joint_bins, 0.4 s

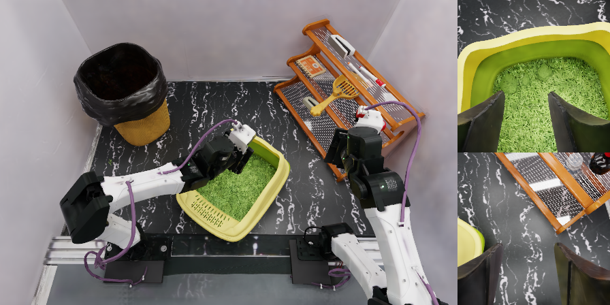R joints 11 41 59 -52 18 14, 221 -310 273, 83 -18 -53, -22 -98 0, 55. L joints -57 83 54 3 -15 0, 268 -26 182, 69 -58 -43, -67 -73 -10, 48. Camera -185 3 956, 50 1 -86, 1 -100 -1

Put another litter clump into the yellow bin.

128 128 128 128 128 128 164 126 130 128 131 127 127 144
